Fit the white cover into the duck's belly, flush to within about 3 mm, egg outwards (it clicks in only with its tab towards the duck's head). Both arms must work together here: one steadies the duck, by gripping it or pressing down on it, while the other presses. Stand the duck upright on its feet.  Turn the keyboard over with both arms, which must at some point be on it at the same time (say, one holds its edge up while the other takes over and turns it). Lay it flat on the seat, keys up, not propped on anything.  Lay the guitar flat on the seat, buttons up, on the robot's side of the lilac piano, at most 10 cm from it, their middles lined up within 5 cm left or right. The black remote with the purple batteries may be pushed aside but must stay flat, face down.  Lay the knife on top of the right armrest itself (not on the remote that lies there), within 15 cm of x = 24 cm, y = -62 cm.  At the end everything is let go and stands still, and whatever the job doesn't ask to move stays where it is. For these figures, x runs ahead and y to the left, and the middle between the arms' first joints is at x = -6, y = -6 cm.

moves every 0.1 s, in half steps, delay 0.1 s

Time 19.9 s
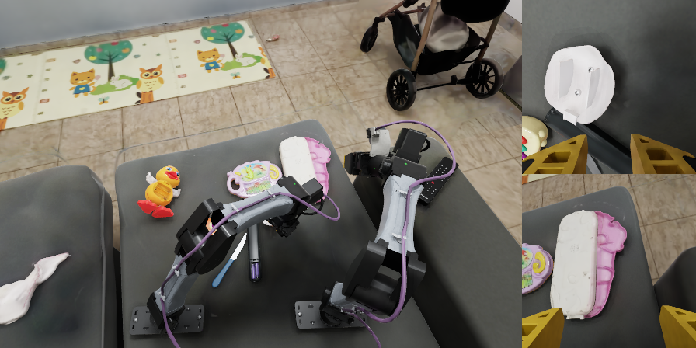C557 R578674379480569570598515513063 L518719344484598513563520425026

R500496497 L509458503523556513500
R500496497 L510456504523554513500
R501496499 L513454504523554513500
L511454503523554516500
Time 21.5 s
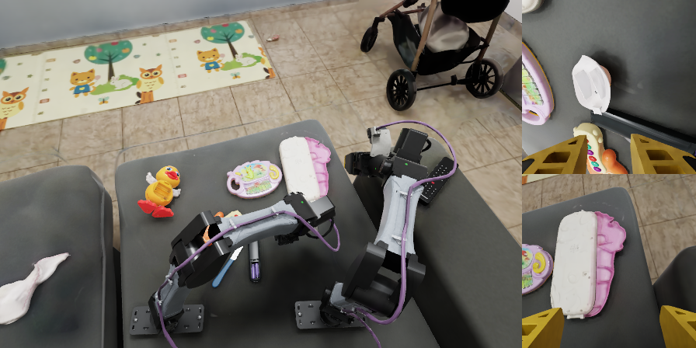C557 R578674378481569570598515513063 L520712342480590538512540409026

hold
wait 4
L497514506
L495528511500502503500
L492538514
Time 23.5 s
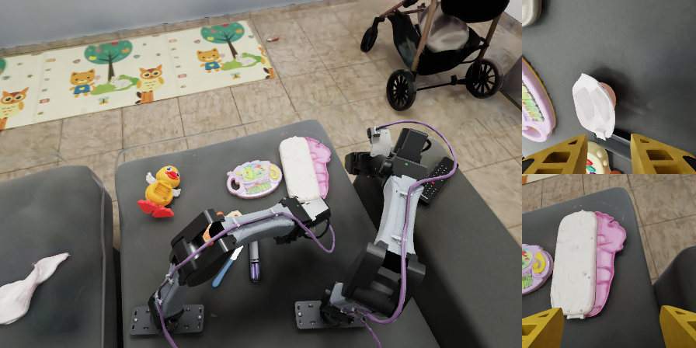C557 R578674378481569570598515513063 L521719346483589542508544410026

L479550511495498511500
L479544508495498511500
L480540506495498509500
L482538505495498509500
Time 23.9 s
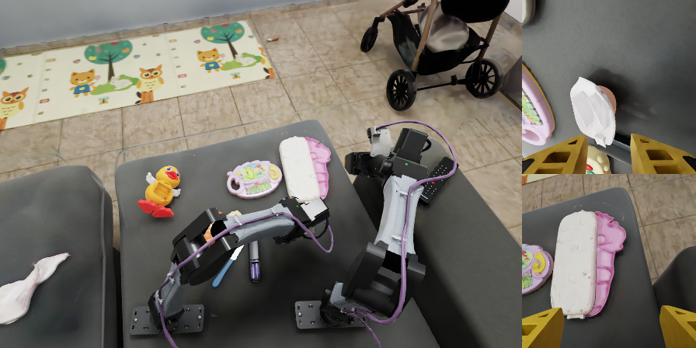C557 R578674378481569570598515513063 L520721347483589542507544410026

L480538506495498509500
L479536505495496511500
L482534502495496509500
L487524499496498507500
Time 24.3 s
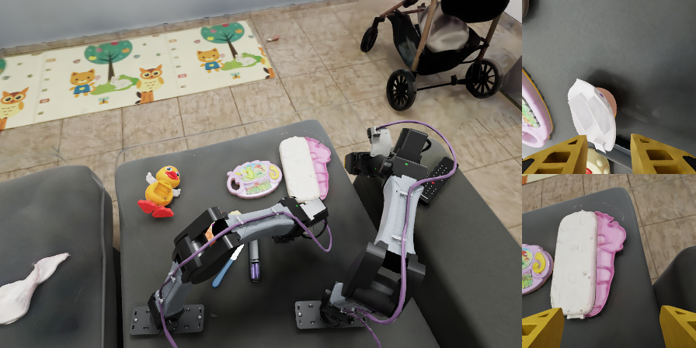C557 R578674378481569570598515513063 L519723348481589541507543410026

L496508499
hold
hold
hold
L501498501500500500474
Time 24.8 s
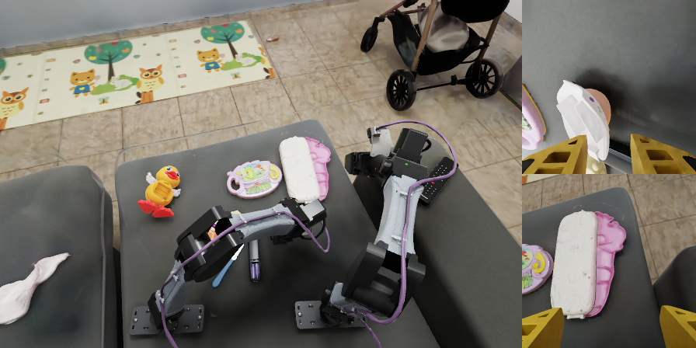C557 R578674378481569570598515513063 L518726348479589540507542410026

L501498501500500500474
L501498501500500500491
hold
hold
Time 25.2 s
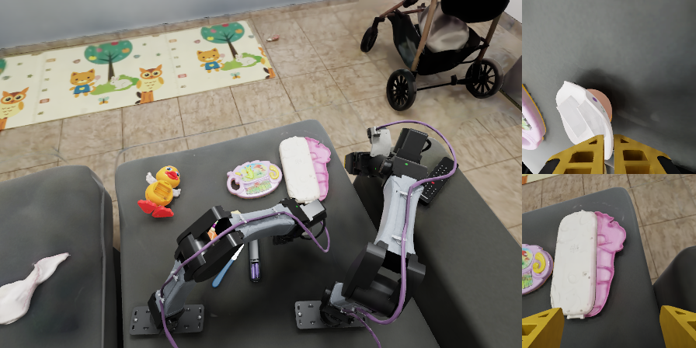C557 R578674378481569570598515513063 L518726348479589540507542410002

hold
hold
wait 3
R485504513502500510500 L499468501500498497499
R471508525503502520500 L499438501498496493499
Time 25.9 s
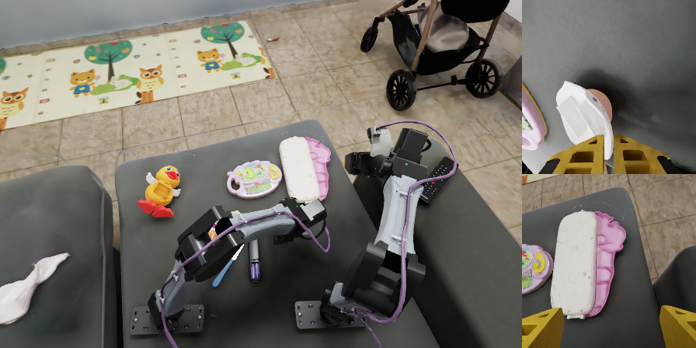C557 R578674378481569570598515512063 L518726348479589540507542410002

R461510535505502527500 L497418503498496493499
R443514548507500539500 L495420506494488480499
R429520554507500548500 L492428509492482468499
R419526550506498555500 L490440513489476456499
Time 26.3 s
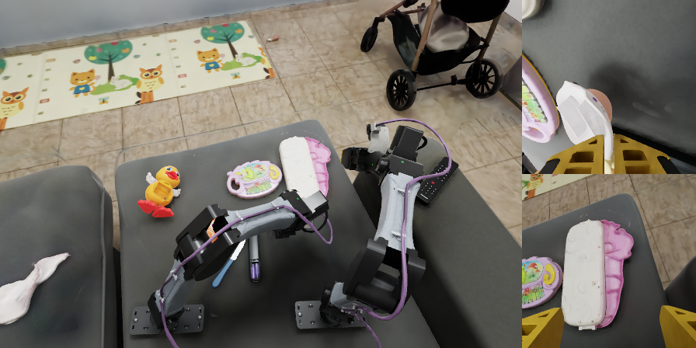C557 R574673383476565572596525509063 L518719351480590539510542410002

R415528546503496558500 L496448516490474449499
R413522542502496559500 L503462514489474445499
R411518539500494558500 L510472512490476444499
R408518531497492558500 L517476516491476439499
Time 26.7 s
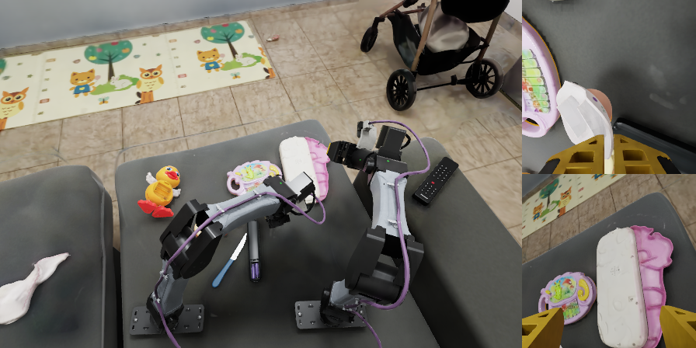C557 R564677389462557572587548508063 L514715355491594532529533410002

R407518525496490560500 L522472521494476437499
R407520517492488558500 L525464523497478434499
R407520511490486557500 L526458528501480432499
R405518504489484555500 L528452529502480431499
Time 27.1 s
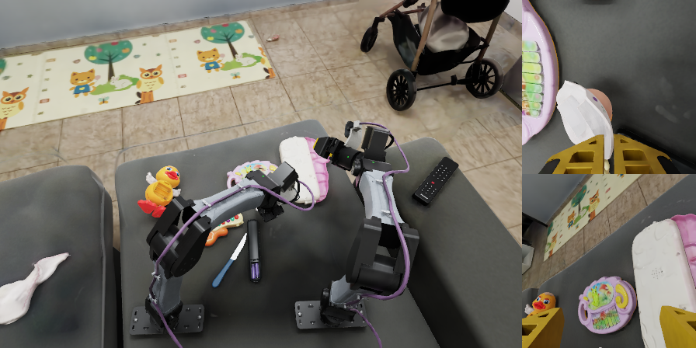C557 R551679393447548570572569507063 L512716359506596527546521414002

R405518498486482556500 L528448532504482429499
R406518491483480553500 L526444533505484428499
R409518486482478551500 L524440533506486426499
R410518479479476549500 L521432533509488426499
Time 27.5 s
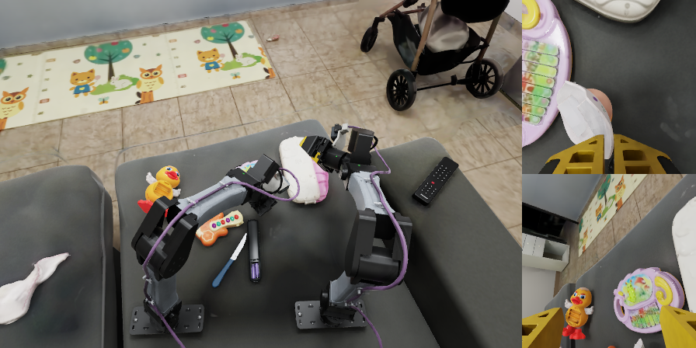C557 R539681394432538563552585505063 L510715364526593527560506420002

R410518473477474547500 L519426535512490426499
R411520466474474545500 L516418532515492426499
R413522459472472545500 L512412531516496425499
R415522453469470542500 L505406527519498424499
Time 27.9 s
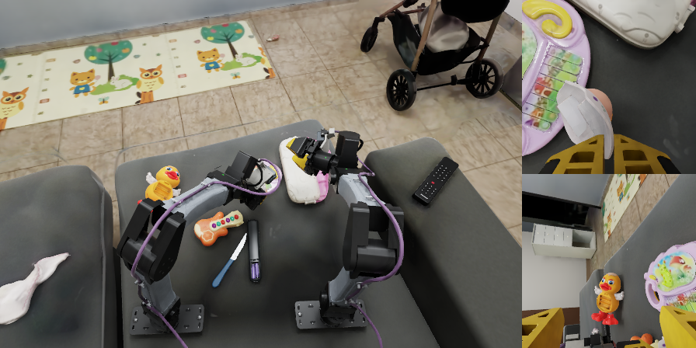C557 R527683392420529553532595498063 L507713369545584531568490427002

R419522449469470539500 L501400523522502424499
R422522443468468536500 L495396514526504426499
R425522437467466535500 L490390507529508426499
R429522436467466532500 L484386496533512430499
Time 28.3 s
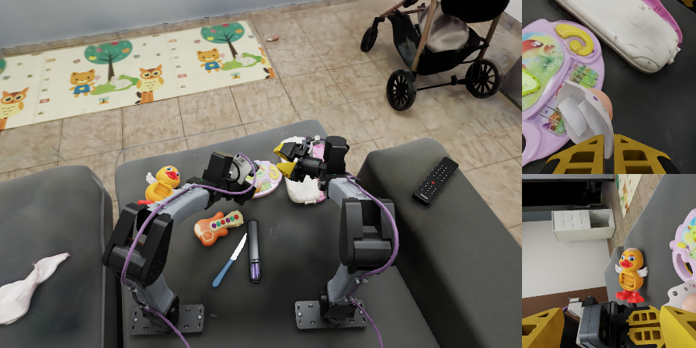C557 R516685386410520539516598486063 L501709373563568537568473432002

R437522435468468528500 L484384491535516434499
R450518442474472522500 L491390486535518445499
R462516447479476516500 L497398480535520454499
R469516454482480513500 L501408473533520462499
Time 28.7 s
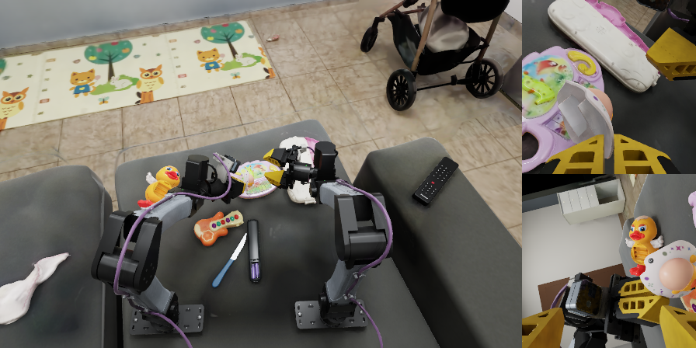C557 R508687380404513526506596473063 L494702374576549542562462431002

R473520455483482509500 L499416469530518468499
R476522458485482508500 L501422470527518471499
R479524461486484506500 L502428472526516475499
R481524462489484506500 L501432473525516477499
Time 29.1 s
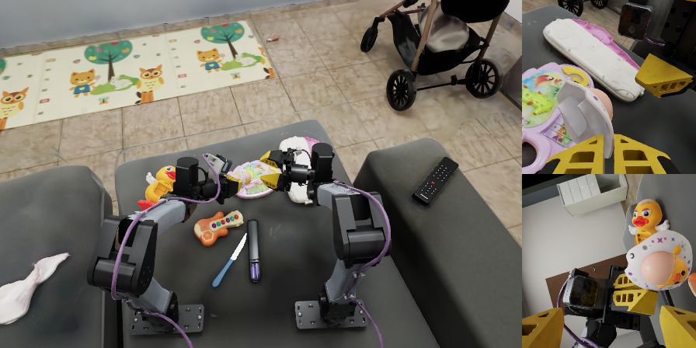C557 R505686377403511520504595468063 L492698373582538543556460428002

R481526462487484505500 L501436470525516479499
R479526461487484505500 L498436470525516479499
R482524464489486506500 L501440470524514481499
R485524466490488505500 L506444473522514485499
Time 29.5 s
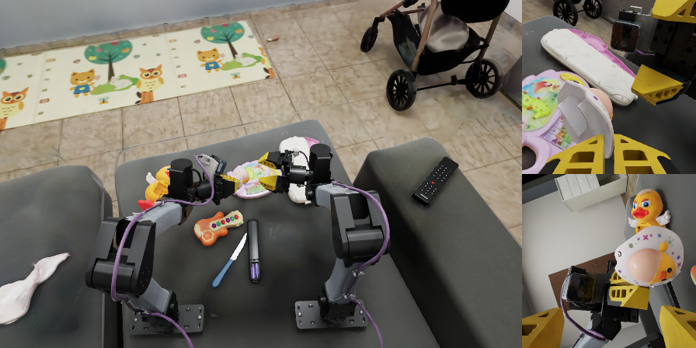C557 R503687376402509517503593465063 L490696372585532543553459426002

R486524471492490503500 L511446474519514488499
R489522473496492502500 L511448477518512490499
R489520473496492502500 L511450477518512490499
R491522475496492502500 L509452479518510490499
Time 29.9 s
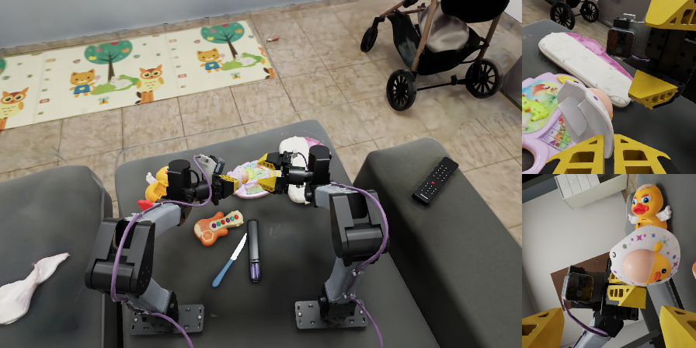C557 R503687375402509515502593463063 L490695371586529542551459425002

R492518479496492502500 L509458481518510492499
R495510487 L505472489513506495499
R498504493 L504488496507504498499
hold
